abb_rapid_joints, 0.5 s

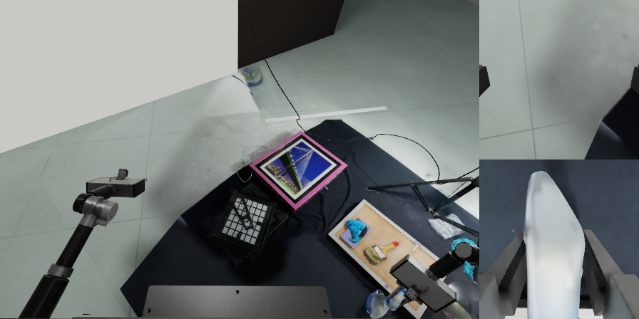R joints 101 -42 -116 -56 76 85 -147, 261 -562 166, -32 38 -87, 77 64 -1, 26. L joints -82 -88 104 -108 13 56 -15, 634 408 362, 72 1 -70, -2 -100 -3, 82. Torso joints 172. Base. Camera 147 0 1107, 62 0 -78, 0 -100 1
T_ROB_R: MoveAbsJ [100.8,-42.3,-115.8,-55.8,75.7,85.0,-146.6], vmax, fine, tool0;
T_ROB_R: g_MoveTo 25.5;
T_ROB_L: MoveAbsJ [-82.0,-88.0,104.0,-107.9,12.9,55.7,-15.1], vmax, fine, tool0;
T_ROB_L: g_MoveTo 82.0;
Set_torso [171.6];
Set_base [0.0,0.0,0.0];

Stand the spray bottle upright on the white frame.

T_ROB_R: MoveAbsJ [95.9,-36.1,-108.2,-69.2,82.3,88.1,-129.6], vmax, fine, tool0;
T_ROB_R: g_MoveTo 4.4;
